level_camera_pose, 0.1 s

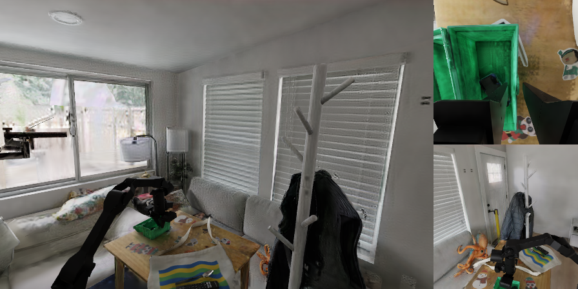R -274 597 1052, 5 100 7, 85 0 -53, 20. Camera 653, 1 15 99, 100 -4 0
R432649513505600507585500447020

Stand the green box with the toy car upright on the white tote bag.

R432650513505600507585500447000
